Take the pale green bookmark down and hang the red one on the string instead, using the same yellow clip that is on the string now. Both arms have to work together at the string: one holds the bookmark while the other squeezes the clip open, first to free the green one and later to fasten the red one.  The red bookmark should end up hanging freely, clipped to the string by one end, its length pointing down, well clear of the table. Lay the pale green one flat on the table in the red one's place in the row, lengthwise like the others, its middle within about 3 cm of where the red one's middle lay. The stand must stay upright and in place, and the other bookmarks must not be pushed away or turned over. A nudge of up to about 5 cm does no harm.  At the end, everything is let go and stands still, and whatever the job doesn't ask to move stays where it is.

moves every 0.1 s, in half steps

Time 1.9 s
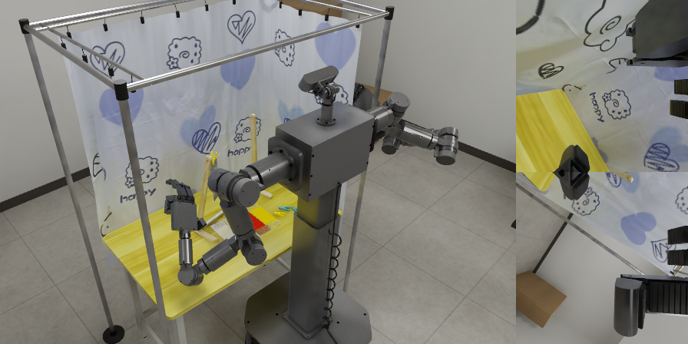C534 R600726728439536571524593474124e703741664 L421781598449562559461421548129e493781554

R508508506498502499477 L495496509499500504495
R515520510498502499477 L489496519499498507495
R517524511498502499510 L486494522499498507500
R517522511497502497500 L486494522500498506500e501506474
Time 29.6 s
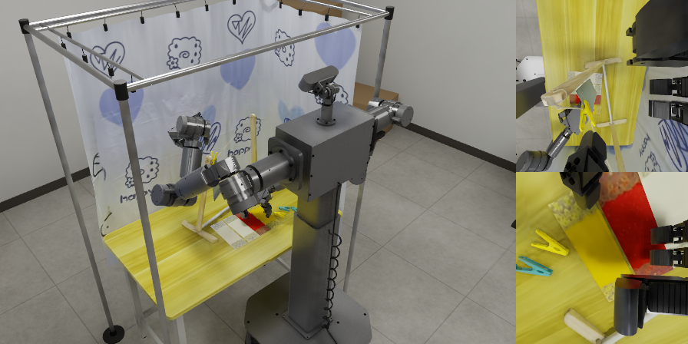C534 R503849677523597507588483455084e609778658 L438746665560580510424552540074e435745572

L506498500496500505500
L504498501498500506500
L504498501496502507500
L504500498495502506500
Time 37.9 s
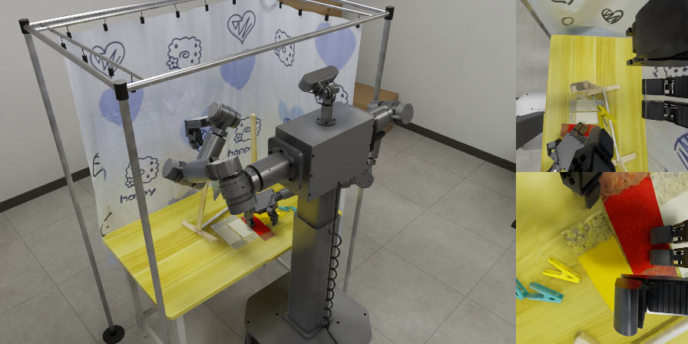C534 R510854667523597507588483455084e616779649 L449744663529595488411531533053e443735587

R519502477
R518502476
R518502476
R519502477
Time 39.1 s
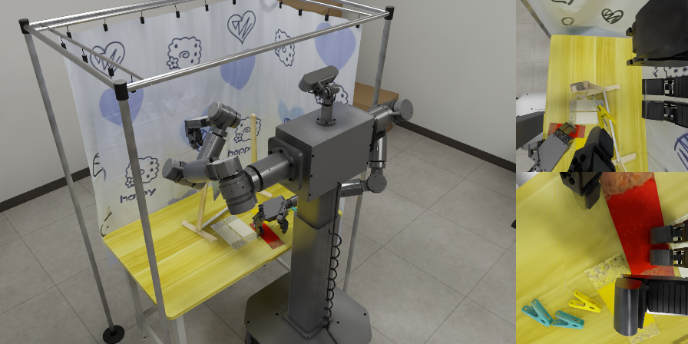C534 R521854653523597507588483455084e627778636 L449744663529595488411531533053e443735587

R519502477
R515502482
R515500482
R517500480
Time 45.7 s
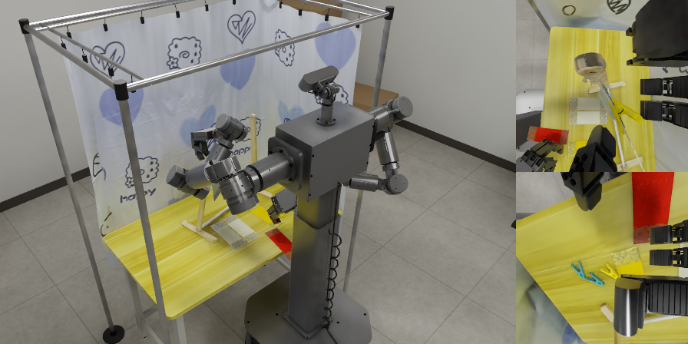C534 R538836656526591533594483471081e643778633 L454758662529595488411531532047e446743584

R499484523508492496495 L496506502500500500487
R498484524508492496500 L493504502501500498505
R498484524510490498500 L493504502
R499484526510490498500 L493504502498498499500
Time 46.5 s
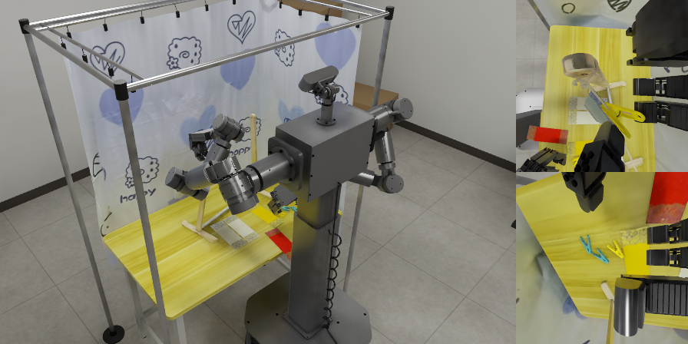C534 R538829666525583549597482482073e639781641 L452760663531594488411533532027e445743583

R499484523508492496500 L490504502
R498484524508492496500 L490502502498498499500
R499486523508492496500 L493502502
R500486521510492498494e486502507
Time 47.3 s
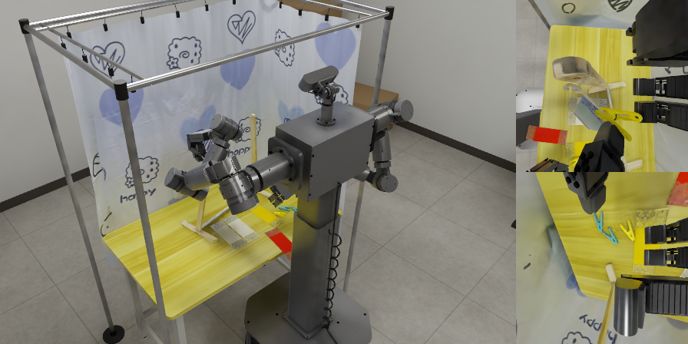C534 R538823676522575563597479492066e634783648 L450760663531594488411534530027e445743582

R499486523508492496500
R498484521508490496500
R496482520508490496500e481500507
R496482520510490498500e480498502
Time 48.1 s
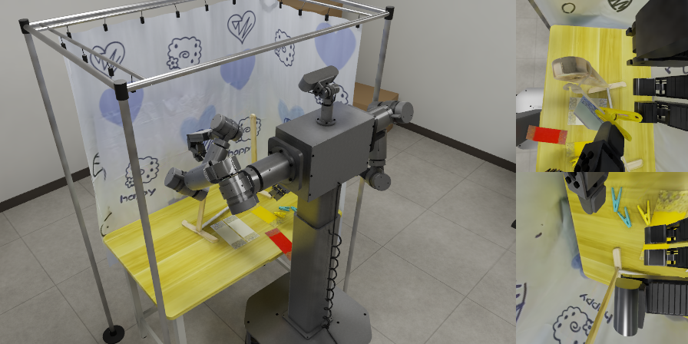C534 R537816684517566574597474501066e628783656 L450760663532594488411534530027e445743582

R494478510511488496495e479498503
R493476512512486495500e473496501
R493478512511488496500
R494482508517482499500
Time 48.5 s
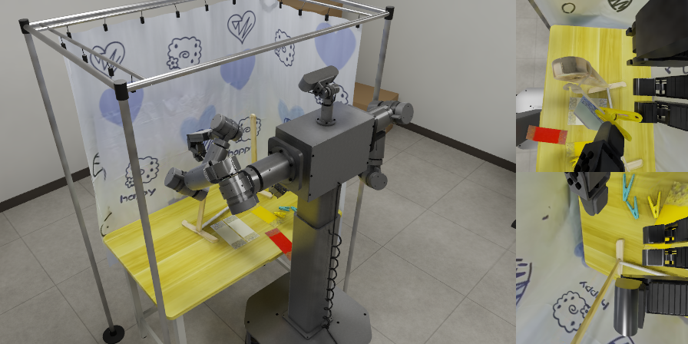C534 R535811687509557582595471510061e624783658 L450760663532594488411534530027e445743582

R495486503523474501500
R497490503526472501500
R497490503526472501500e510502501
R496490502524472499500e506502492
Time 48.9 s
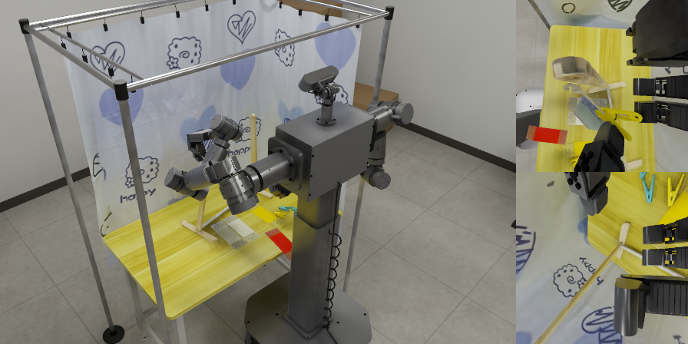C534 R534809687490540591592469524061e627783661 L450760663532594488411534530027e445743582

R496490499521474500500
R496488499523472501500
R496488499524472499500
R496490499524472499500e509502492
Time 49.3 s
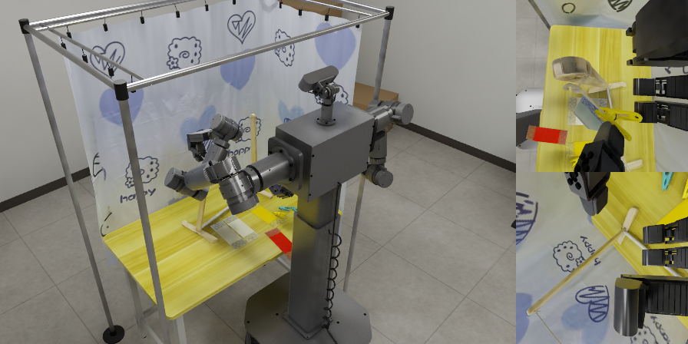C534 R533806687470523592585463537061e629783665 L450760663532594488411534530027e445743582

R494490500523472501500e508502481
R495490496523474501500
R495488496524472499500
R495488496524472499500e510500501
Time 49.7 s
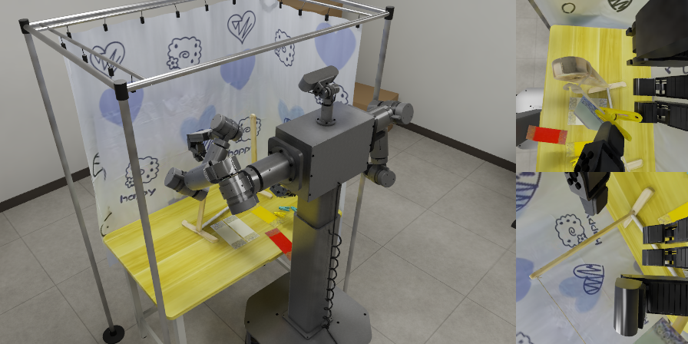C534 R531803686450507587576456547061e632784666 L450760663532594488411534530027e445743582

R494488498523472501500e510502488
R494490495523474501500
R494488495523472501500
R494488495523472501500e509500502
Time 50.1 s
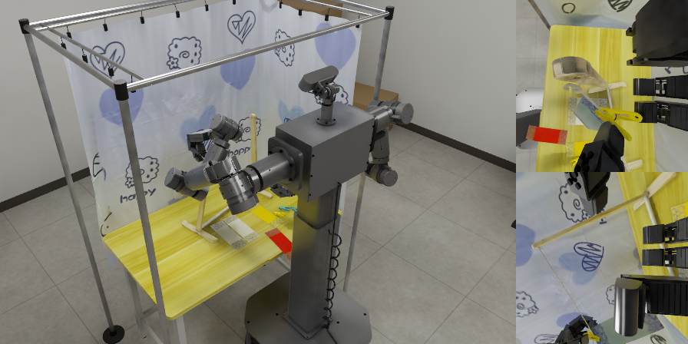C534 R530801685433492574566447554061e634784668 L450760663532594488411534530027e445743582

R492488494524472499500e506500490
R494490492523474501500
R492488494523472501500
R492488494524472499500e505500507
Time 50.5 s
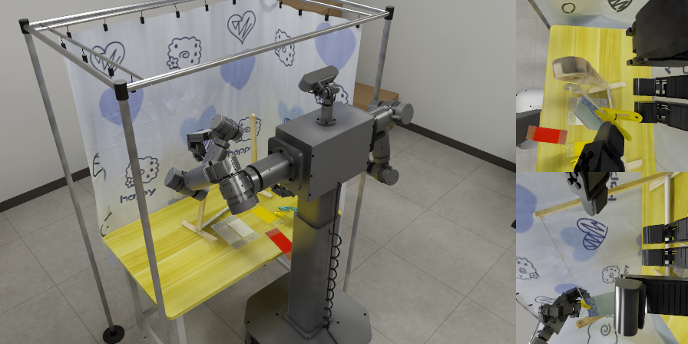C534 R528799684421481558556439556061e635783670 L450760663532594488411534530027e445743582

R491488495526472501500e504500493
R493492496523474501500
R493492496523474501500
R491490495523472501500e502498510
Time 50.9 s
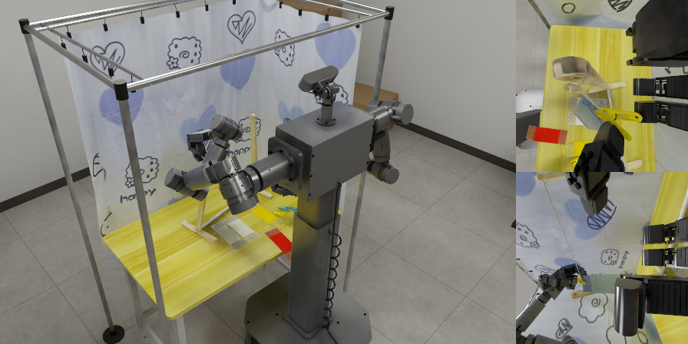C534 R526796682410471532542427554061e636783673 L450760663532594488411534530027e445743582

R491492495523472501500e500500497
R491492495523474501500
R491494495523472501500
R490494497523472501500e498498512
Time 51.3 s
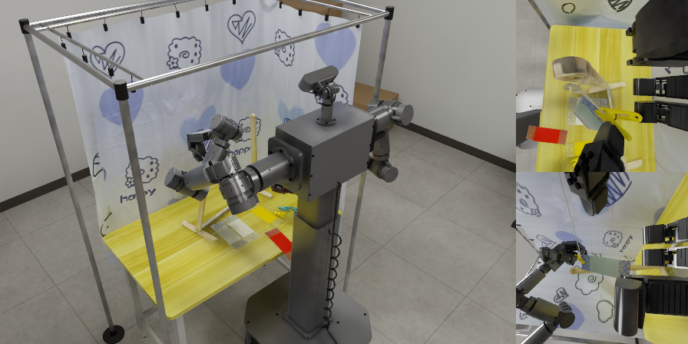C534 R524794681406467510533420549061e636782677 L450760663532594488411534530027e445743582

R491494495524472499500e494500500
R490494497523474501500
R490494497524474502500
R490494497523474501500e491498511
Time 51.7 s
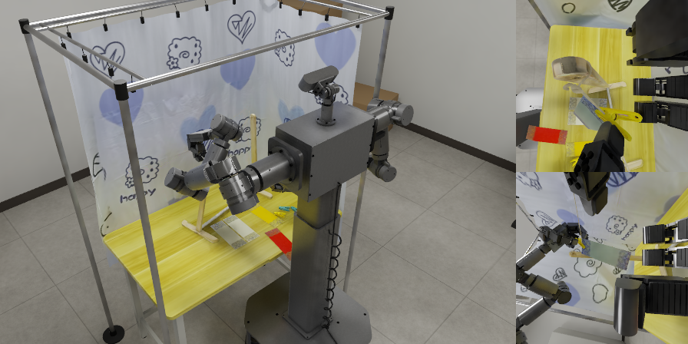C534 R522793679407467485524412542061e635782678 L450760663532594488411534530027e445743582

R500500500500500500500
R500500500500500500500
R509510495501494498500
R509506502
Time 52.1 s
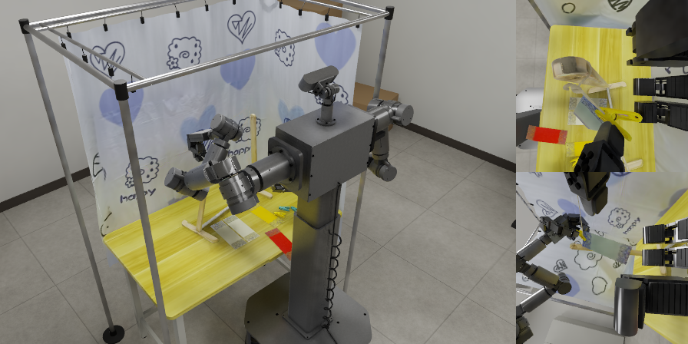C534 R523793678407468482523412542061e636782679 L450760663532594488411534530027e445743582

R503500500
hold
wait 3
R491508495501500508500
R484518491503502515500
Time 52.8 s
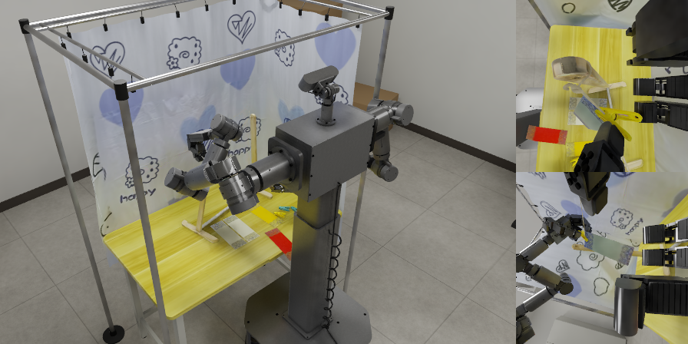C534 R522793678408465483526413542061e637782678 L450760663532594488411534530027e445743582

R485524490501504517500e527510437
R485520490500504516500e521508429
R483518489503502515500
R483520489506500515500
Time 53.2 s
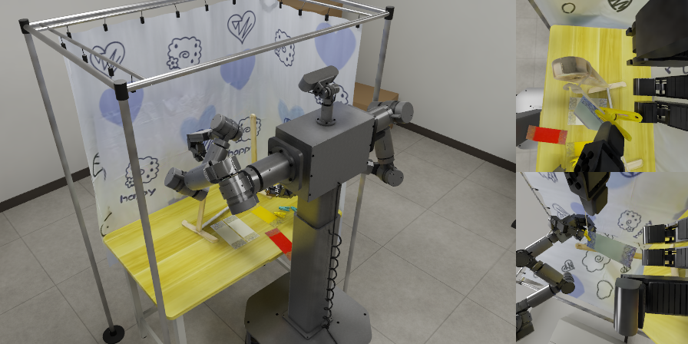C534 R518798675413453483538416539061e643783667 L450760663532594488411534530027e445743582

R483520489508498515500e510500457
R485520490508498515500e506500453
R491510495502500510500
R488510495505500507500
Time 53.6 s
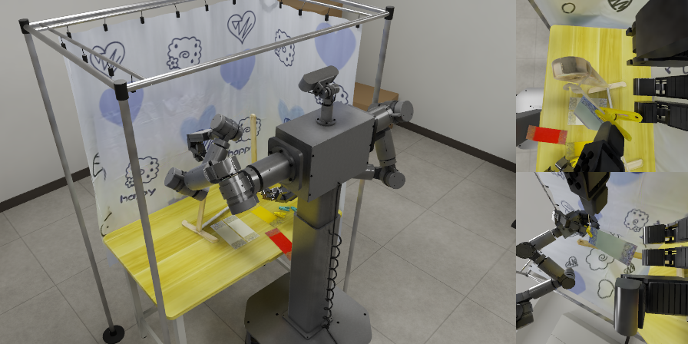C534 R516802674418447480545418535061e644783661 L450760663532594488411534530027e445743582

R480514493508498509500
R477514493509496511500
R477514493509496511500
R481512495508498509500e488500477
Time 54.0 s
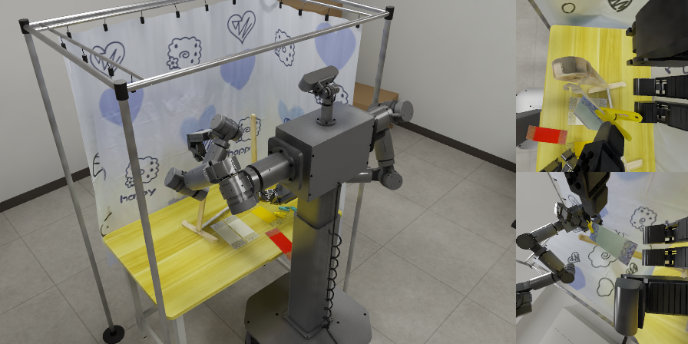C534 R511805672423442474550419531061e642783659 L450760663532594488411534530027e445743582

R481510497508498506500e484500481
R477510499509496508500
R475512502509496508500
R475512502509496508500
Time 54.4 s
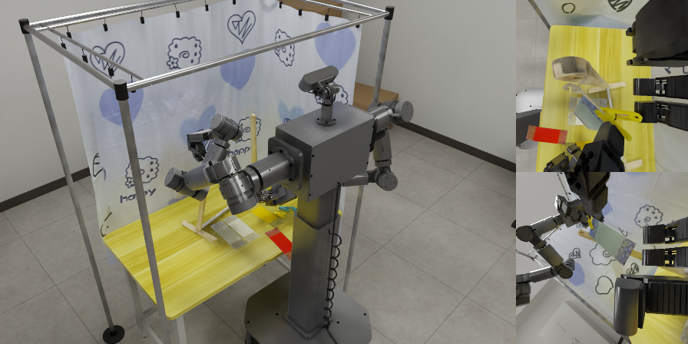C534 R506807672426440469554420527061e638783657 L450760663532594488411534530027e445743582

R474510499509496508500
R480508499508498506500
R479506503507498504500
R476508503509496502500
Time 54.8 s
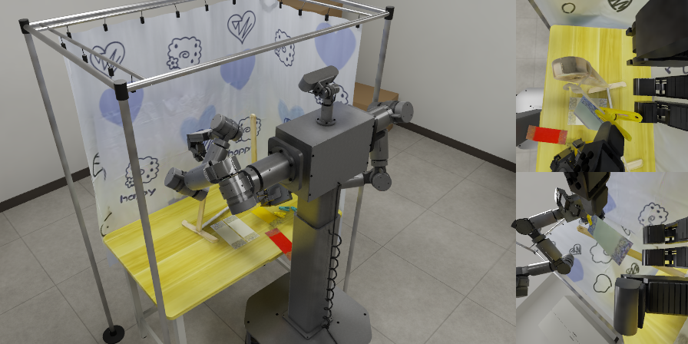C534 R502809673429439464556421523061e632783656 L450760663532594488411534530027e445743582

R473508504509494505500
R473510504509494505500
R472508505509496505500
R475508505507496504500
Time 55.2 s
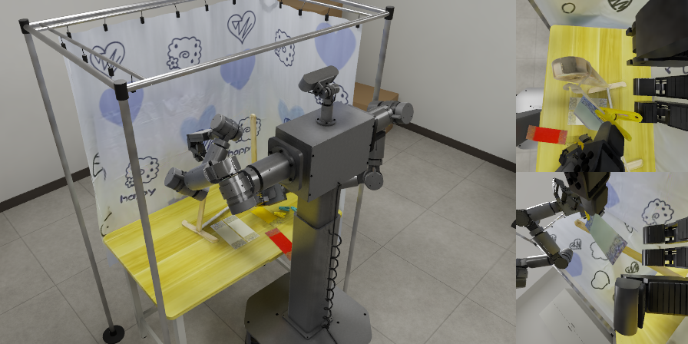C534 R496812674433440457558421520061e626782656 L450760663532594488411534530027e445743582

R479506503506496502500
R477504502509496502500
R473504498509494502500
R470502498509494502500
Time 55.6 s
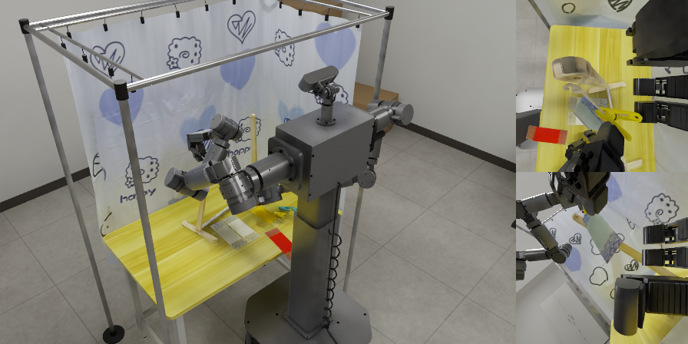C534 R491813674435442451558421517061e619781657 L450760663532594488411534530027e445743582

R472502500509494502500
R476504498506494502500
R477502499506494502500
R477502499506496502500
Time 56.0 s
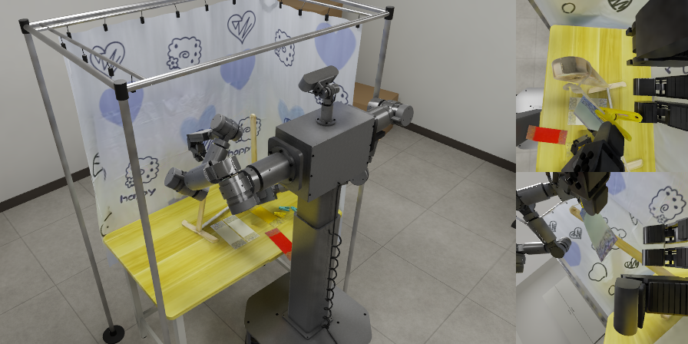C534 R487814674438443446558420516061e613779658 L450760663532594488411534530027e445743582

R481498497506496502494
R484492494506496502494
R485492496506496502500
R485494496
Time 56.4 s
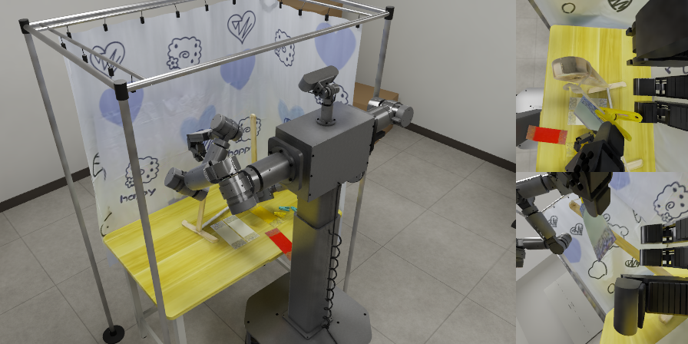C534 R483813674440445442559421514054e608777657 L450760663532594488411534530027e445743582

R487496497504498501500
R488496495
R490496497503498500500
R491496495
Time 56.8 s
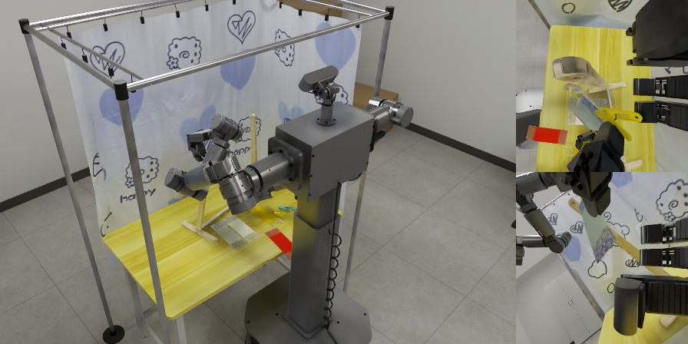C534 R480812673441446439560421513054e605775657 L450760663532594488411534530027e445743582

R493498496503498500500
R494498498
R493498499502498501500
R494498498
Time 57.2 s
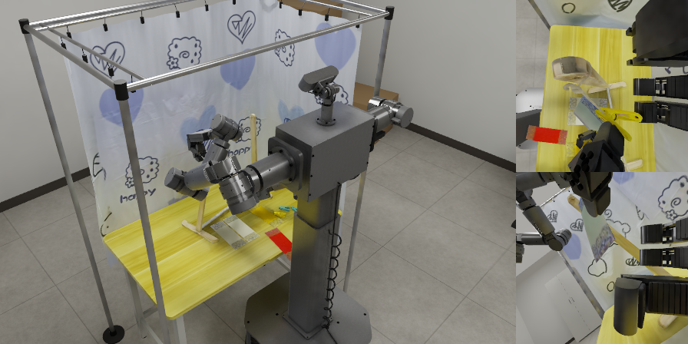C534 R479812672442447438559420512054e603774657 L450760663532594488411534530027e445743582

R494496498502500501500
R496498499
R496498499502498501500
R496498499
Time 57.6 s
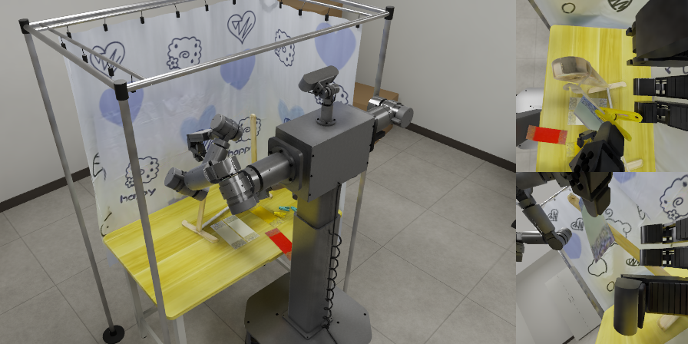C534 R478811672443448437560421512054e601773657 L450760663532594488411534530027e445743582

R494498498
R495498496503500500500
R495498496
R496498499
